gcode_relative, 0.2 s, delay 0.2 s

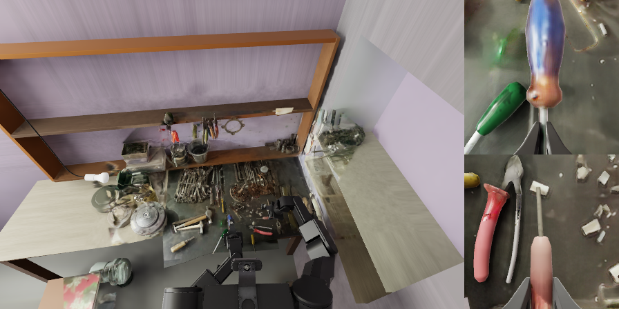R 499 -187 78, 0 38 -93, 100 -3 -1, 17. L 414 39 48, 65 8 -75, 11 -99 -1, 5. Camera -122 54 1273, 69 -2 -72, -2 -100 1

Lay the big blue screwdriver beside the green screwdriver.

T1 G91 G1 X-6.4 Y3.5 Z0.1 A-0.2 B-0.1 C3.7 S0.0
T2 G91 G1 X0.4 Y0.8 Z-4.4 A0.0 B0.0 C0.0 S0.0
